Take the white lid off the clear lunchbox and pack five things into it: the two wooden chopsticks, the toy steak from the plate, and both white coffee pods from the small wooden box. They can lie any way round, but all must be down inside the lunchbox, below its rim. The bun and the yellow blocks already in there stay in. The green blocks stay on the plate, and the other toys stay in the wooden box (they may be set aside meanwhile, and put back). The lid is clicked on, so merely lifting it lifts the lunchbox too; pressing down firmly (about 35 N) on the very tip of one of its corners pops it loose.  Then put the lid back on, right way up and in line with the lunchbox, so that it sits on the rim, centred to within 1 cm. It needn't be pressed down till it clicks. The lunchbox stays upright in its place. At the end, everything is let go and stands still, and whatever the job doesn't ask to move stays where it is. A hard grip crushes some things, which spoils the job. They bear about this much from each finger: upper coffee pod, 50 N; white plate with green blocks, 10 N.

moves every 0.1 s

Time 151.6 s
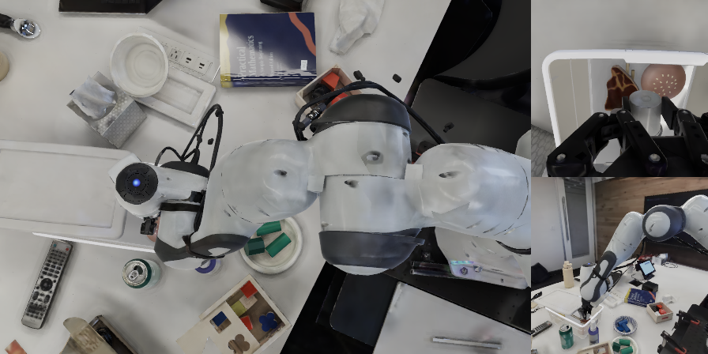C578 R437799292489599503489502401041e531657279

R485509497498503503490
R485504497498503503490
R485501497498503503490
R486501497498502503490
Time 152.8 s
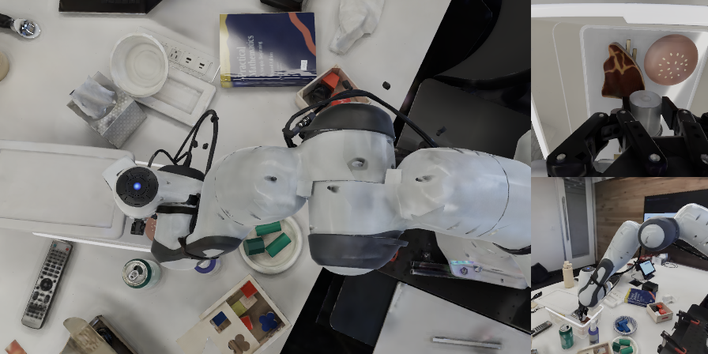C578 R429803292481598504488502401043e528665279

R499496496497503500515
R500497496498502500510
R501498496
R502498496
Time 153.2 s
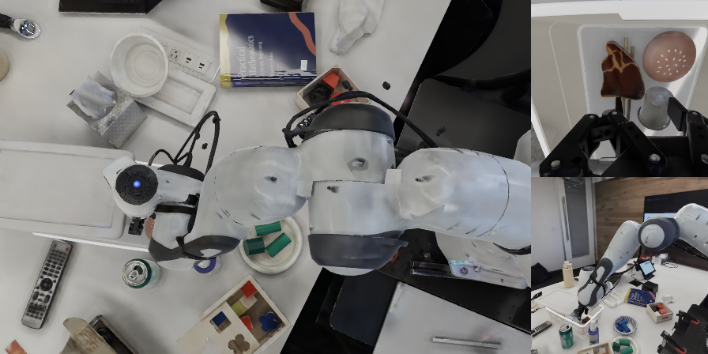C578 R429803292481598503486500401056e528665279

R502498497
R502498498
R502498499
R502498499
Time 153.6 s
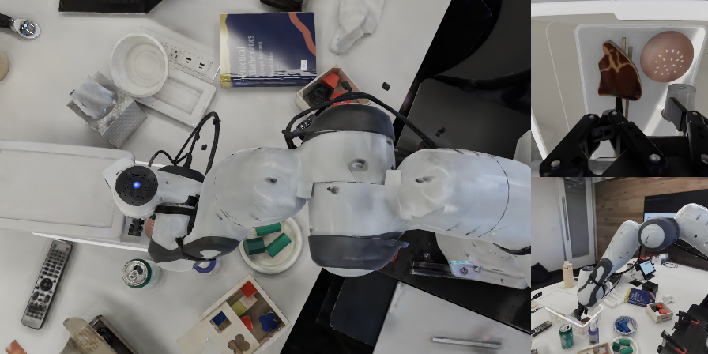C578 R429803291481598503486500401056e528665278

R502498500
R502498500
R502498500
R503499500
R503499500
R503499500
R503500500
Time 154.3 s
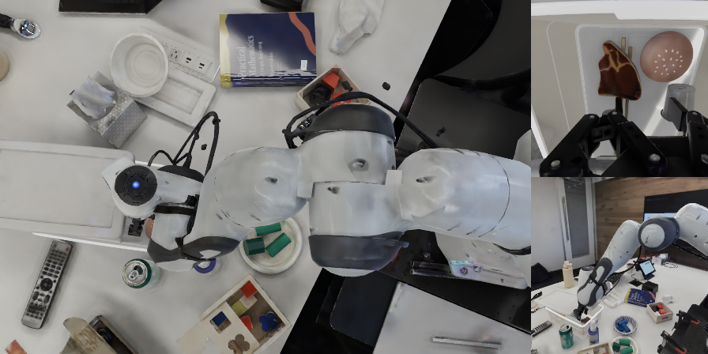C578 R429802291481598502486500401056e528665278

R502500500
R502500500
hold
hold
hold
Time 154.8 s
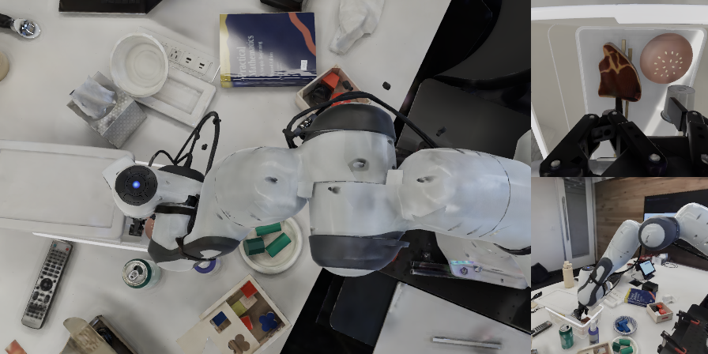C578 R429803291481598502486500401056e529664278

hold
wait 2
R507488499
R515476498
R519455497
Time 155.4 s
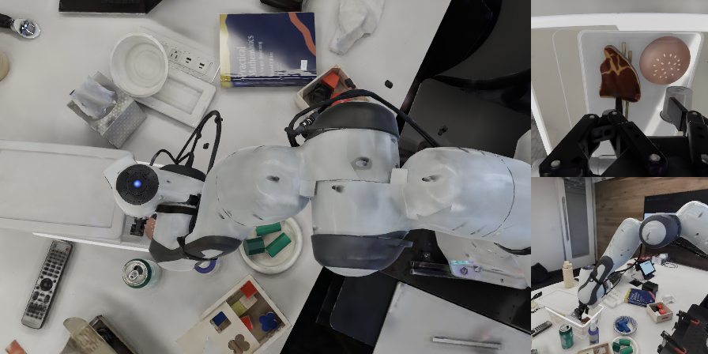C578 R431800291482598502486500401056e530661278

R520437496
R529434503499502500481
R539437511498504498481
R548460519497506497484
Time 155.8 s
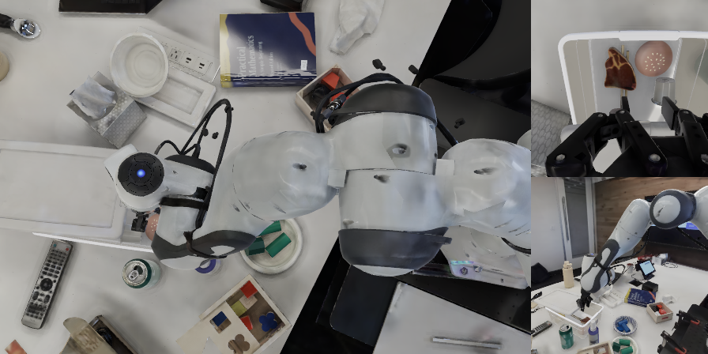C578 R437783292481598501484498401039e537646279

R552481525497507497494
R553497527497508497500
R538503519498506498500
R533504517498506500500
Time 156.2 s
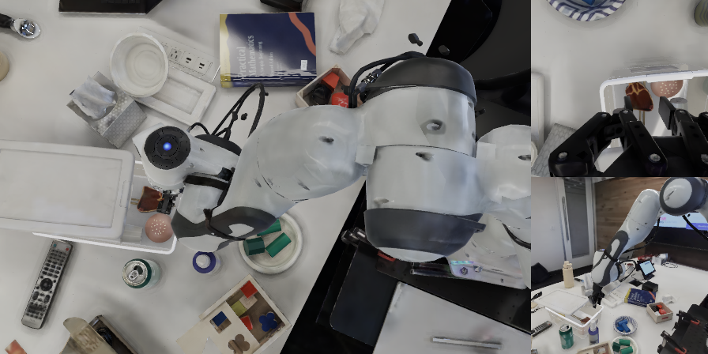C578 R452781300487599499477496403036e543637282

R530503517498506501500
R533503520497507501500
R524501517498506502500
R525500519498506502500
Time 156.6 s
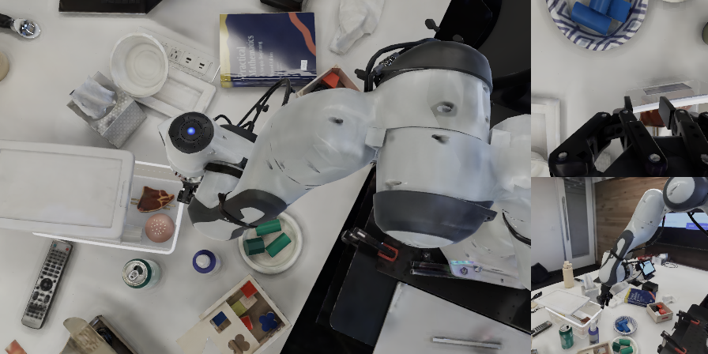C578 R463783304489599497471494404036e546635286

R526500520498507502500
R531501522498508501500
R522500519499506502500
R523500520499506502500
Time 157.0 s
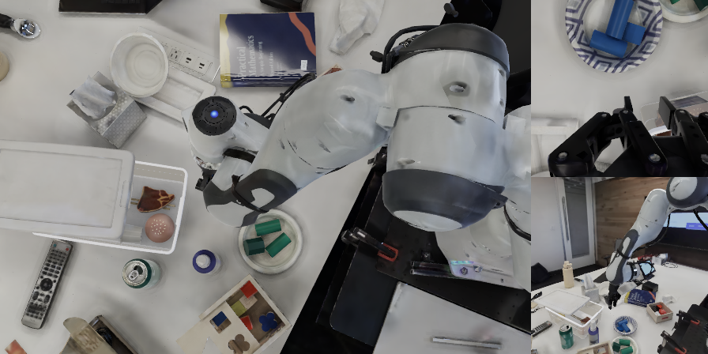C578 R473784310491599495465492407036e548632289

R525500521499507502500
R530502524498508501500
R522500520499506502500
R523500522499506502500
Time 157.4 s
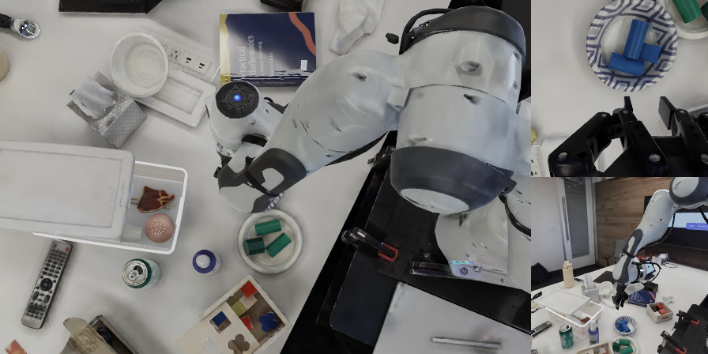C578 R483786315493599492459490409036e551631294

R524500522499507501500
R529501525499508501500
R520500521500506501500
R521500522500506501500
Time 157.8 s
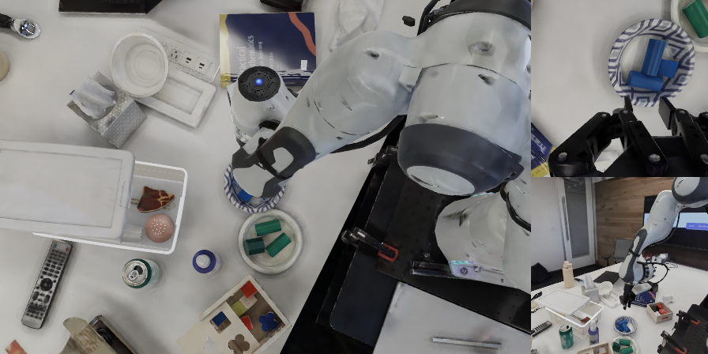C578 R494788321495599490453489412036e554629298

R523500523500507501500
R528502526500508501500
R520500522500506502500
R522501524500507501500
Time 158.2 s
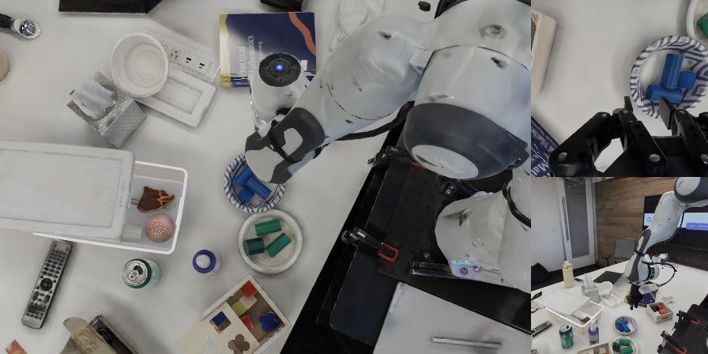C578 R504789326496599488448488416036e557629301

R523501525500507501500
R528502528500508500500
R520500523501506501500
R522501525501507501500
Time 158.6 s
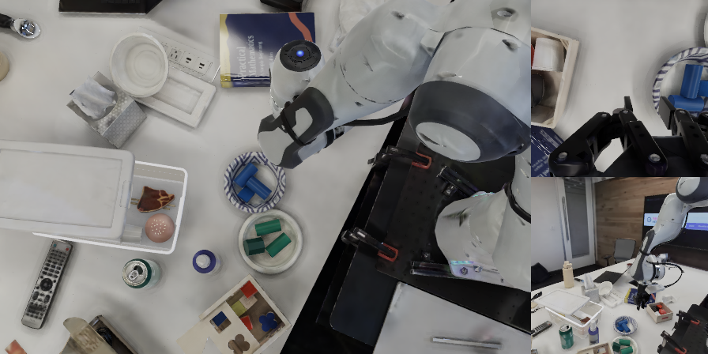C578 R514791331498599486442488419037e560628305

R524501526500507500500
R529502529500508500500
R521501526501506500500
R523501527501507500500
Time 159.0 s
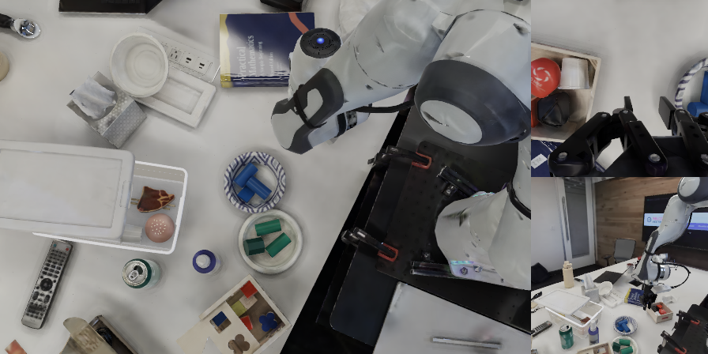C578 R523792336499599485437487423037e563628309

R525501529500507499500
R530503531500508499500
R524502527500506499500
R522502525500506499500
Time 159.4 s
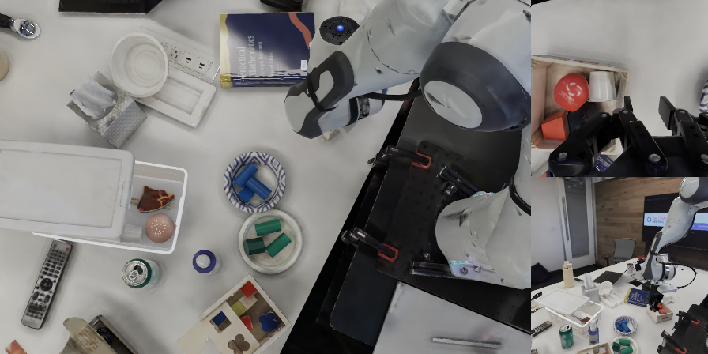C578 R533793342500599484432488428037e565628312

R519502523500506499500
R517502522500505499500
R515503521500505499500
R512503520500504499500
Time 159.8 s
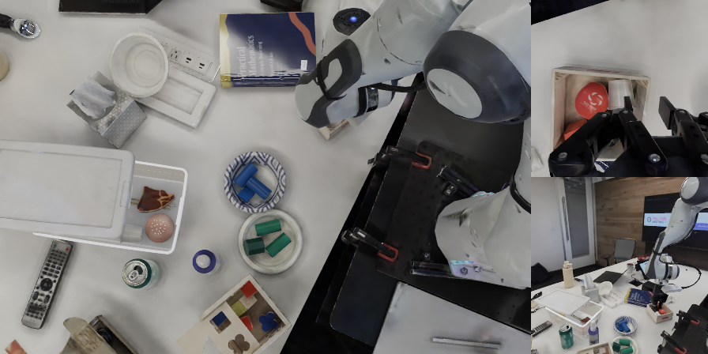C578 R539794345501599483429489431037e567628314

R506502517500503500500
R504502516
R503503516501502500500
R504503516501503500500
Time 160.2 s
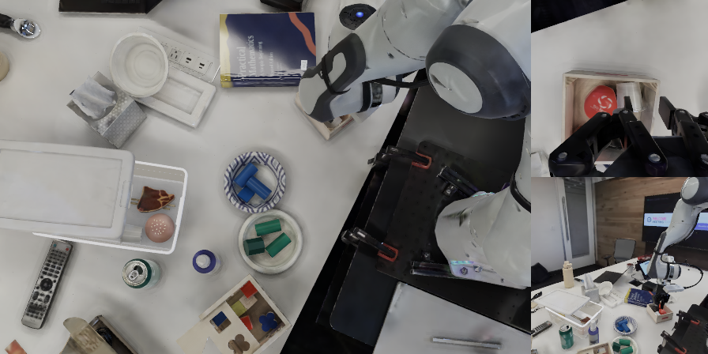C578 R542794347501598482428488432037e568628315

R504503517501503499500
R505504517
R504504517500503499500
R502504515
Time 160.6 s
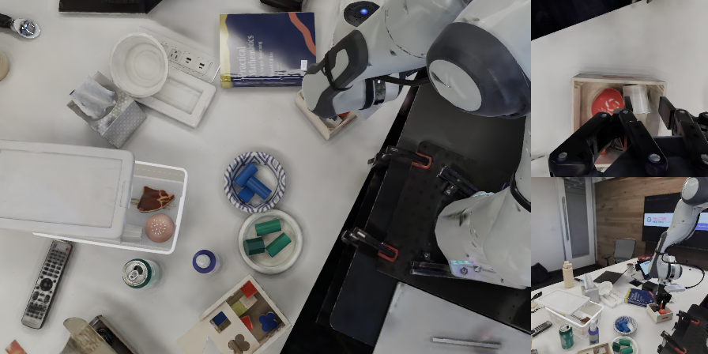C578 R544794348502598482426489434037e569628316

R499504515
R497503515
R496503514
R495503514
R495503515
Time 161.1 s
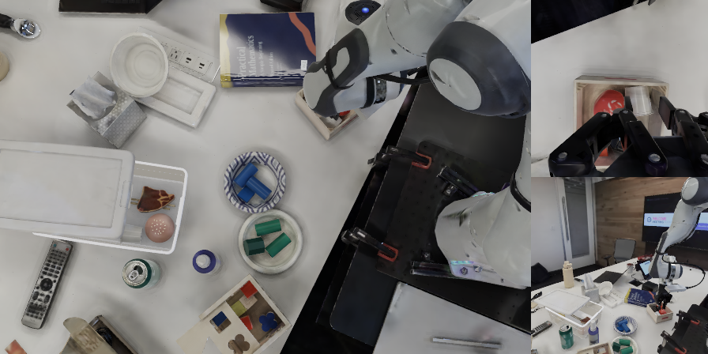C578 R545794348502598481426489434037e569628316

R495504514
R496504510
R498504506
R499503502
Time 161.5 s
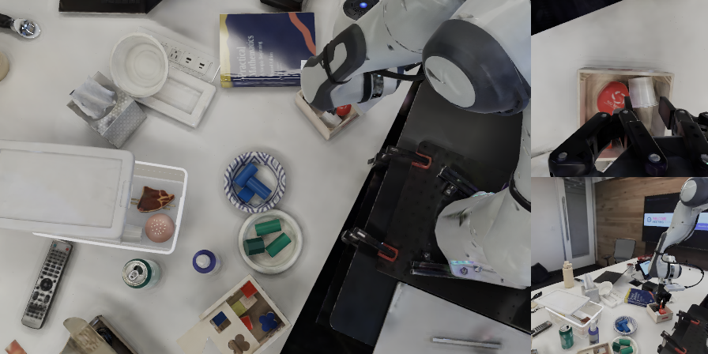C578 R544795351501598482425489435037e568629317

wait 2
R501498499
R501498499
R501498499
R501498499
R501498499
R501498499
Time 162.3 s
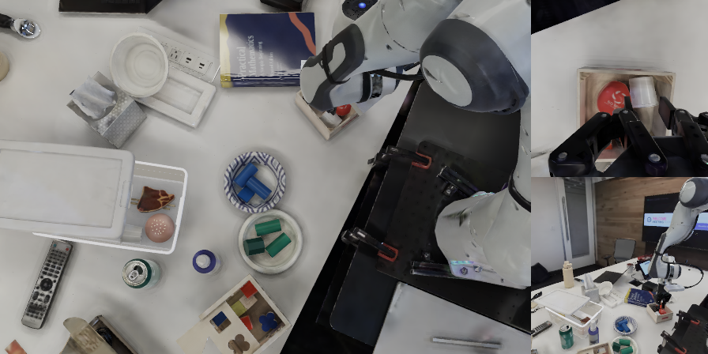C578 R544796352502598482425489434037e568630317

R501498499
R501498499
R501498499
R501498499
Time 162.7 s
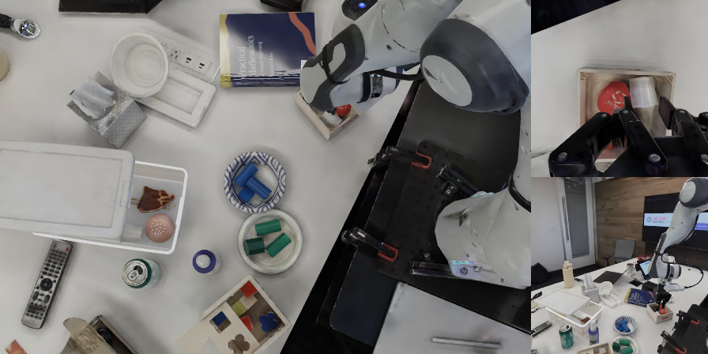C578 R544795352502598482425489434037e568630317

R501498499
R500498499
R500498498
R499508496
R498517493500499501500
R496526492
R495532492
